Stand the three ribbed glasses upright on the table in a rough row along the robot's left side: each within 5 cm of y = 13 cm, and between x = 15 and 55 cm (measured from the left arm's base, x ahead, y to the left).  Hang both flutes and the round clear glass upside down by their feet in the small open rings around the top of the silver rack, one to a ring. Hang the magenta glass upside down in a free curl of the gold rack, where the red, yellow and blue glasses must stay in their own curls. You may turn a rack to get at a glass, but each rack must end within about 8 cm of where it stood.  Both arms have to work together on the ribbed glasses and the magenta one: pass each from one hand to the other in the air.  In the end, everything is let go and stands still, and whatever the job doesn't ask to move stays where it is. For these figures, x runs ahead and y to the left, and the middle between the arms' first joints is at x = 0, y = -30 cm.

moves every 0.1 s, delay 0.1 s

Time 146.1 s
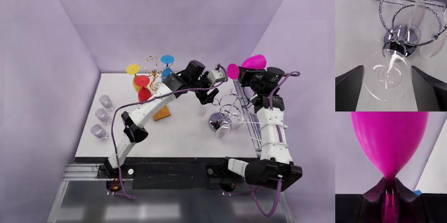C559 R592619383508519598508598480012 L559645363584550520522501402070

R497494499503498501490 L505508510
L505510509
R501504502 L505509509
R501504502 L504508506
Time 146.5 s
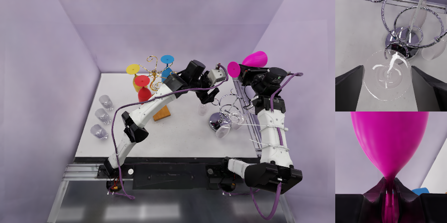C559 R591616382506514599507599486012 L559645364584549521523501403070

R502504502 L502506504
R501504502 L500501502
R501504502 L499498500
R501504502
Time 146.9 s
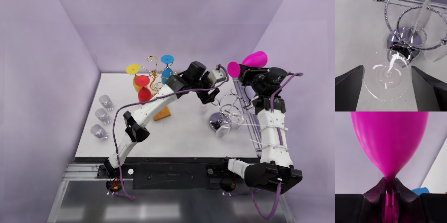C559 R591616382506514599507599486012 L560647366584550522525501403070

R501504502
R500504502
R500503501
hold
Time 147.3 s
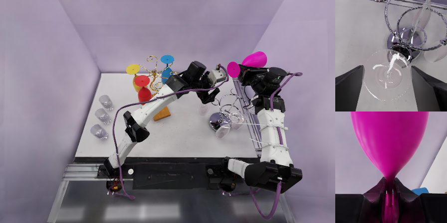C559 R591616382505515599507599485012 L560647366584550522525501403070

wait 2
L505501496
L511503493499500499490
L516505493
L521508492
L524510494500500498490
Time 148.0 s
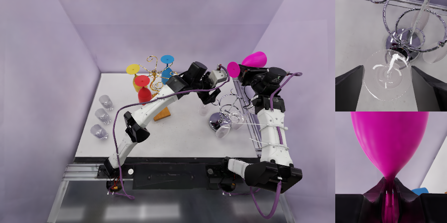C559 R591617382505515599507599485012 L563646364585548522525501403070

L523515495499500498490
L518517495
L517516498500500499490
L510516500500501501490
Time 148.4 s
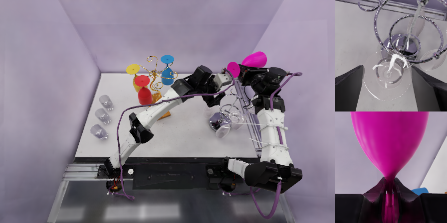C559 R591617382505515599507599485012 L568651363585548521524500403070

L505510502500501501490
L503510503
L503509502
L502506501
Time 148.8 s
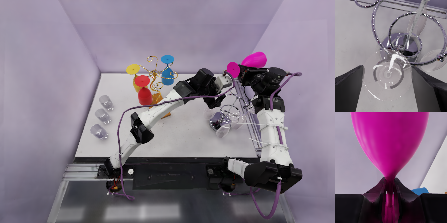C559 R591617382505515599507599485012 L569653363585549521524499403070

L502505500
L502505500
L502505500
L502505500
L502504501
L502504500
L502503500
hold
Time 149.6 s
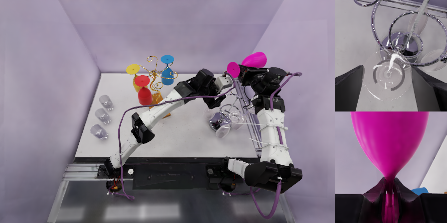C559 R591617382505515599507599485012 L570656363584550520524499403070

L499494499
L499494499
L499496499
L499500498
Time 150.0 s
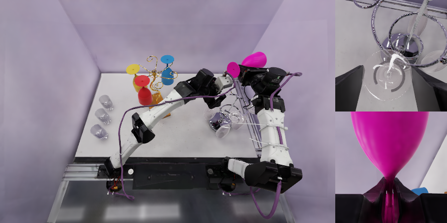C559 R591617382505515599507599485012 L570654363585548521524500403070

L498504499
L498504499
L498504499499500501514
L499503499499500501513
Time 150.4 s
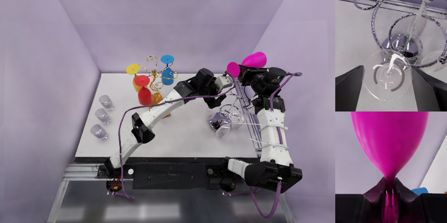C559 R591617382505515599507599485012 L570654363585548520523500403070

L499503499499500501511
hold
hold
hold
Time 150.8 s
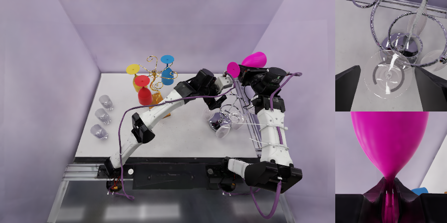C559 R591617382505515599507599485012 L570655363585549520523499403082

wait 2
L497488499501499498500
L495477499502499497500
L490468497504500496500
L486458495506501495500
R492501495498498501490 L476457490510506498500
R484503491497495501490 L468458485515511500500
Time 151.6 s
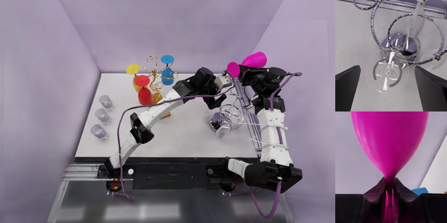C559 R591617382506515599507599484012 L568650362585548520522501403082

R469507482494491503490 L454463479522518504500
R454509474492486504490 L444467476528522506500
R437513464489480506490 L437466473535526504500
R428518459487476507490 L434465470539529503500
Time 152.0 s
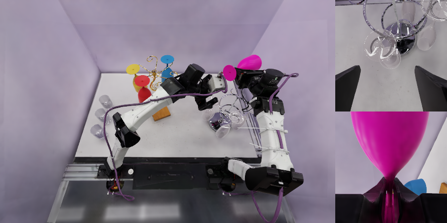C559 R582619376497521598507598479012 L552640353585551514503521402082

R423523455484474508490 L433468468543529501500
R422527454482473508490 L434470468545529499500
R423527453481472507490 L435478468545527499500
R424528452480472506490 L439480470545526497500
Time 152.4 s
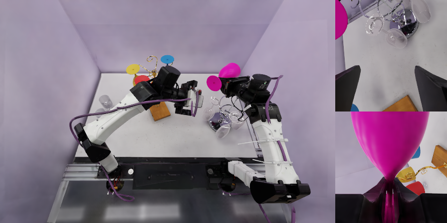C559 R562623366474531592508595470012 L532630342587548510481552417082

R426527451480471504490 L450484475540522496500
R427525450481471503490 L458489479536519496500
R435521454483474503490 L472495486528515497500
R443518460484477502490 L482500491521511498500
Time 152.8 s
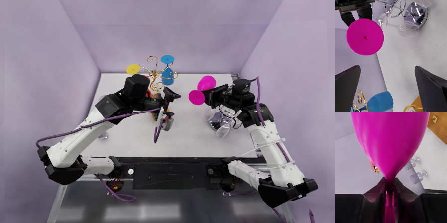C559 R536631350446545571518589457012 L512621331591540510470582451082

R457513471487482502490 L493504497512507500500
R467508478490486501490 L500508501506505501500
R480500487494491502490 L503509504502503501500
R488495491497494502490 L503511505
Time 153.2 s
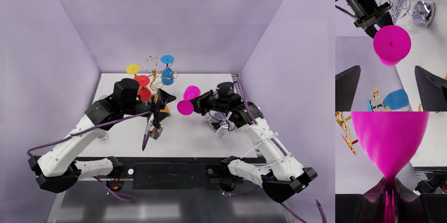C559 R526636343438553558525584451012 L510619328592537509468587463082

R493491495499496503490 L503511506
R494491496499497503490 L503512506
R494491496499497503490 L503510505
R494491496499497503490 L503508504
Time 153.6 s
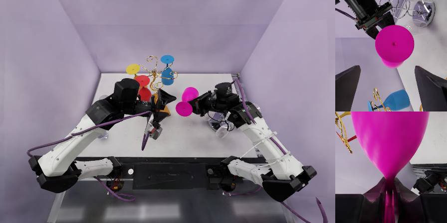C559 R525637342437553556526583450012 L510620329592538508468587463082

R494492497499497502490 L502504502
R496495498
R497499499
R499502499
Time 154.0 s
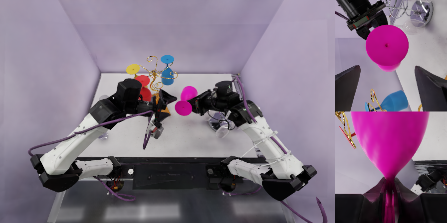C559 R524634342434552555525583451012 L511622330592538508467587463082

hold
hold
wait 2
L508504501501500499509
L517508502502500499509
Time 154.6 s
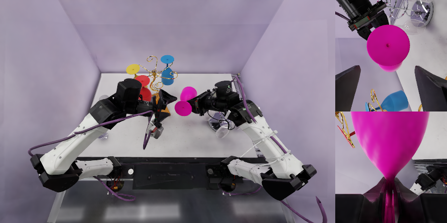C559 R524635342434552554525583450012 L511622330592538508467587463083

L526511502502500499507
L532511503
L532510504
L529509506500497499500
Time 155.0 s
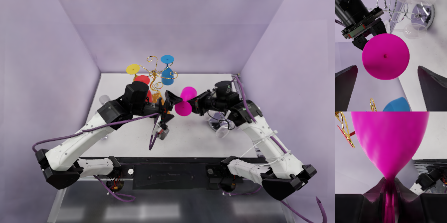C559 R524635342434552554525583450012 L518626330592538506466587465090

L519504505500497499500
L511500504500497499500
L505498502500497499500
L503497500
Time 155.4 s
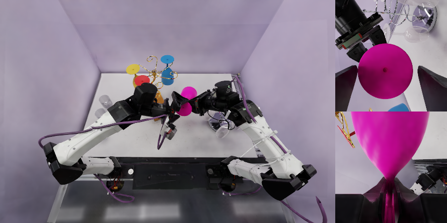C559 R524635342434552554525583450012 L523628331592538506467588465090

L503498499
L502499499
L502499499
hold
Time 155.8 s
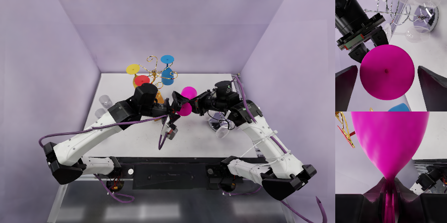C559 R524635342434552554525583450012 L523628331592537507468588465090

hold
hold
hold
L500499500501500500473
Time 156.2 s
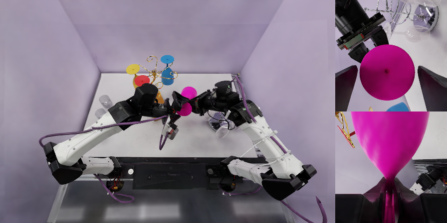C559 R524635342434552554525583450012 L524628332592537509468587464090

L500499499501500500473
L500499499501500500480
L500499499501500500489
L500499500501501500489
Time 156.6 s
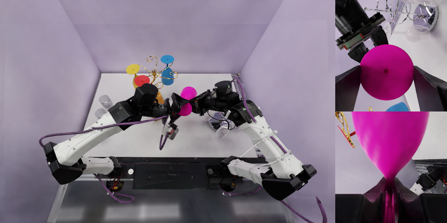C559 R524635342434552554525583450012 L524628332592538509468587464075

L500499499501501500489
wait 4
R509496498500500500514
R517492496500500499509
R528487494500500499508
R537481490
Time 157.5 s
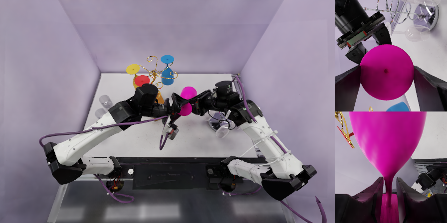C559 R526635342435554554525582448021 L524628332592538509468588464075

R542474485
R542473480502497500500
R543472474501495500500 L498498504494497500490
R545473470500494499500 L496498509489495501490
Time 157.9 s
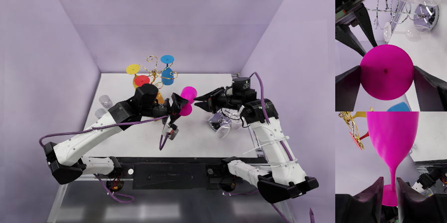C559 R538628342437552557523583449021 L524628332592538509468588465075

R537477470499494500500 L493496519479490501490
R527483471498493500500 L490492526471486501490
R511495476497492501500 L485491535462481501490
R503499482496492501500 L483492535457479501490
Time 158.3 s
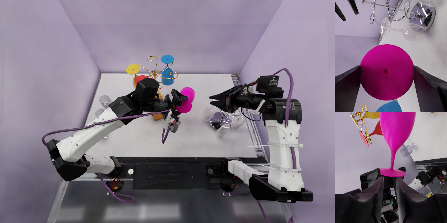C559 R551620338438551559523584451021 L523627337591540510470581449075

R499500486498494501500 L482495533453479500490
R498497490499496501500 L481499530450478500490
R500496493 L480500528449478499490
R500496494 L480500527448477498490
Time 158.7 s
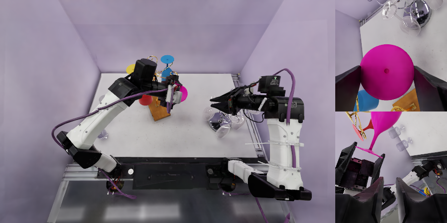C559 R552621335435553555525583450021 L518624351589543513485556418075

R500496495 L481500523451478497490
R500497497 L482500520453479497490
R500498499 L485501513461483497490
L488500508467486498490
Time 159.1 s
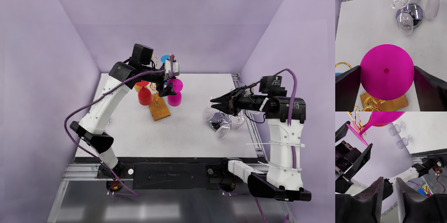C559 R551620334434552554525583450021 L513624362588545515506519402075

L490502500477491499490
L493500496484495499490
L494501494490497499490
L495499496493498499490
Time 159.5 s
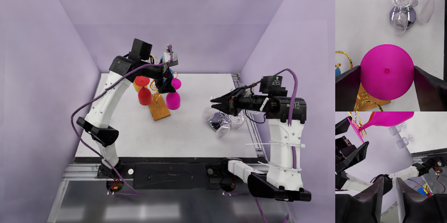C559 R551620334434552554525583451021 L512625363587547513515501401075

L495498498495498499490
L495498498495498499490
L495498499496499499490
L497497499
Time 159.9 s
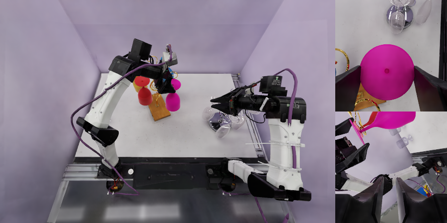C559 R551620334434552554525583450021 L511625362587548512516496401075

L499497499
L501498499
hold
hold
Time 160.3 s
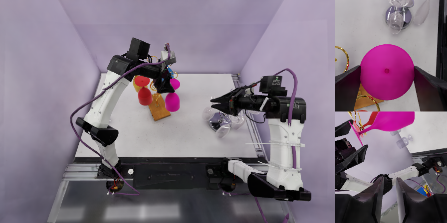C559 R551620334434552554525583450021 L510624362588547512516495401075

L501502501
L501502501
L501502501
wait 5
R500500500500500500540 L494502507502500501490
R500500500500500500540 L489503514503501501490
R500500500500500500540 L484503521504501500490
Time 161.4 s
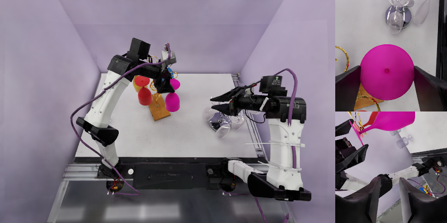C559 R551620334434552554525583450059 L510625363587547512516495401075

R500500500500500500532 L480501525505501499490
R500500500500500500528 L480500522504501498490
R500500500500500500515 L482497518505503497490
L483496515504504496490
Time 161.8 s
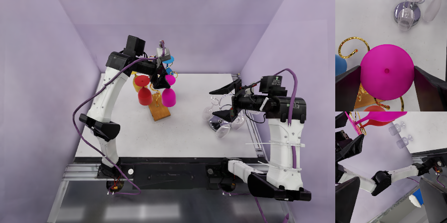C559 R551620334434552554525583450090 L504626371587546514518497402075

L483496513504504496490
L481497510503505495490
L480497506503505495490
L480496502502506494490
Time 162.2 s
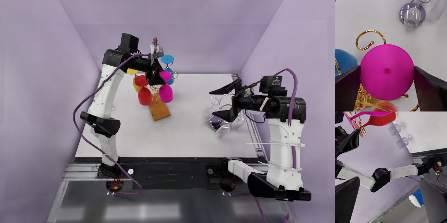C559 R551620334434552554525583450091 L498626377590542514516500401075

L480496498501507493490
L482497494500508492490
L483499492499508491490
L484501489497509490490
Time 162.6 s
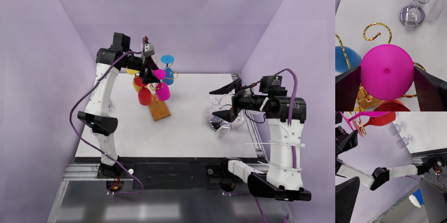C559 R551620334434552554525583450091 L492624378593536511512501401075

L485501485496509490490
L486494481498508490490
L488494478497508490490
L491494476497507491490
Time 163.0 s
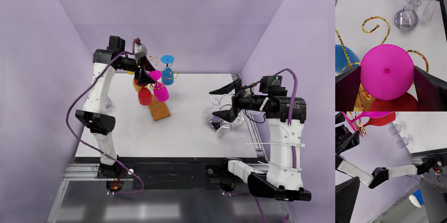C559 R551620334434552554525583450091 L488627377595529505506496400075

L492490473498506492490
L495488473499505494490
L496487472500504495490
L499488473500504497490
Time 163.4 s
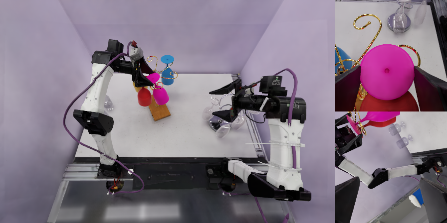C559 R551620334434552554525583450091 L487627374597525500502495400075

L501491473500504498490
L502491476500504499490
L503493476500504499490
L502493479499503499490
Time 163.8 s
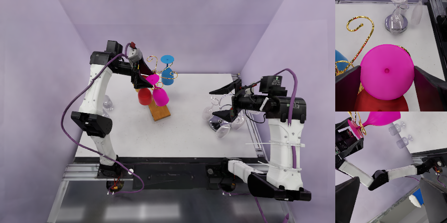C559 R551620334434552554525583450091 L487626371597525499500495400075

L502492481499503499490
L502492483499503499490
L502493484499502499490
L503492486
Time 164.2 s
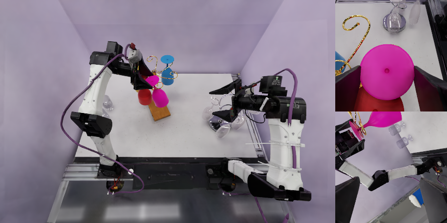C559 R551620334434552554525583450091 L487627369597526498500495400075

L503492487
L503492488
L501495491
L500498496
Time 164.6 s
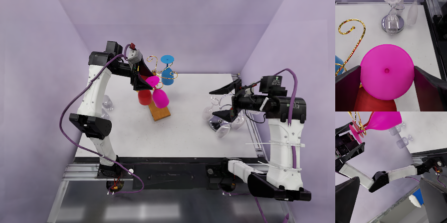C559 R551620334434552554525583450091 L487624366597525498498497400075

L500502499
L500503501
L500503501
L500502501
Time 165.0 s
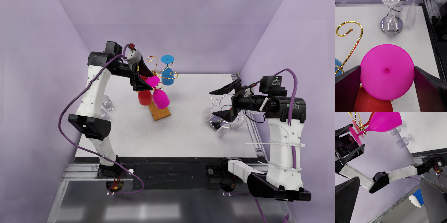C559 R551620334434552554525583450091 L487624366597524497498496400075

L500502501
L500502501
L500502501
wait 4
L502500498500500502490
L504500496501500504490
L507500494501500505490
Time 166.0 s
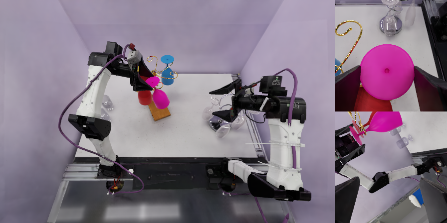C559 R551620334434552554525583450091 L488624366597524497498495400075

L508500494502499507490
L507500495503498508490
L505499497504498508490
L506497497505498508490
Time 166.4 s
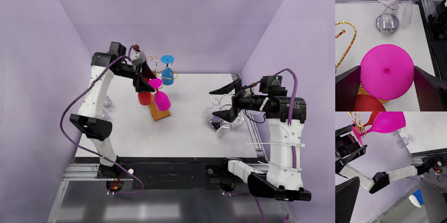C559 R551620334434552554525583450091 L491626364596528495496493400075

L506494497505498507490
L507494499505498507490
L507494500505498506490
L508495502505498505490
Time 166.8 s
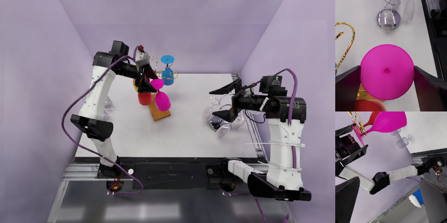C559 R551620334434552554525583450091 L493626363594533496497496400075

L509497504504499504490
L509497506504497504490
L508497508504495504490
L506499509503491505490
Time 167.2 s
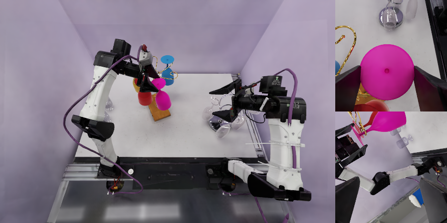C559 R551620334434552554525583450091 L495625364593536498498498400075

L504499509503488505490
L501498508503485505490
L499492509505483505490
L499489510506482505490
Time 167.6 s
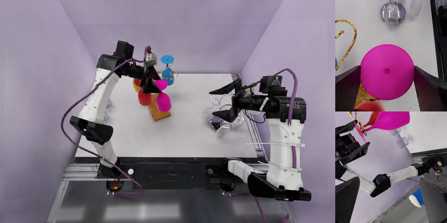C559 R551620334434552554525583450091 L496628364591541505508494401075

L500490511505482505490
L500492512505482504490
L500493512504481504490
L500493513504481504490
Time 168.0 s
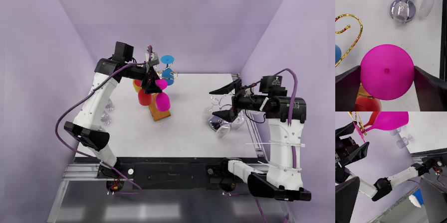C559 R551620334434552554525583450091 L496628365588544515520494402075

L499492513505481505490
L499493513505481504490
L499495513505482504490
L498498513506485503490
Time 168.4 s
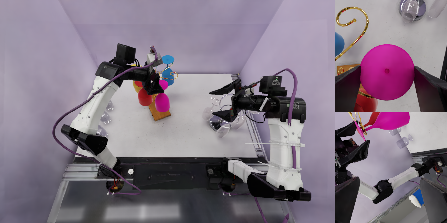C559 R551620334434552554525583450091 L496630365582550527535493407075

L498499513507489502490
L497500512507492501490
L497501512506494501490
L497501512506494501490
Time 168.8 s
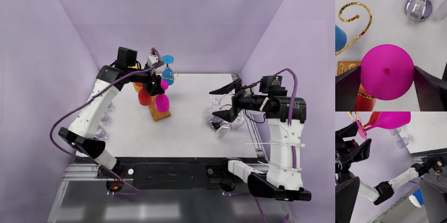C559 R551620334434552554525583450091 L496630366581549532540494408075

L497501511505495502490
L496501511504495502490
L496501511504495503490
L496501511504495503490
